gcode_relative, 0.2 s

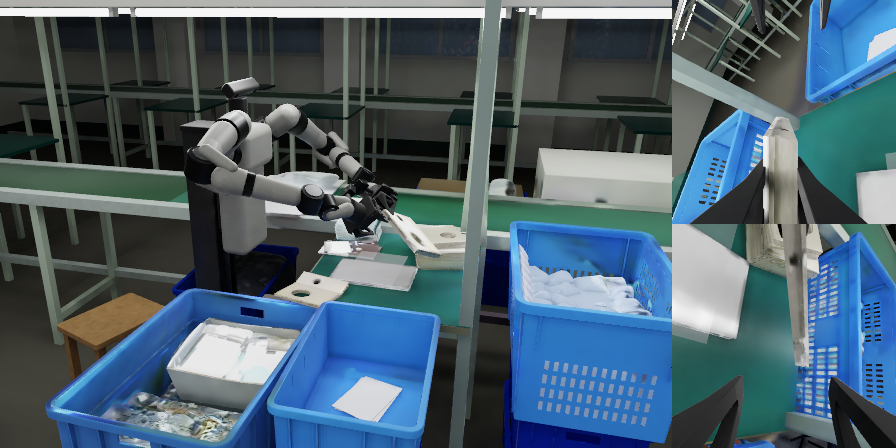R 488 -145 234, 45 69 -56, 70 12 71, 54. L 483 -5 220, 54 -80 -25, -61 -16 -78, 16. Camera 898 -1663 812, -31 89 -34, 94 33 0

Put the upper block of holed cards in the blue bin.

T1 G91 G1 X2.7 Y8.0 Z-2.3 A0.8 B-0.5 C2.0 S53.4
T2 G91 G1 X-3.2 Y-2.8 Z-0.3 A-1.4 B0.1 C-1.3 S0.0
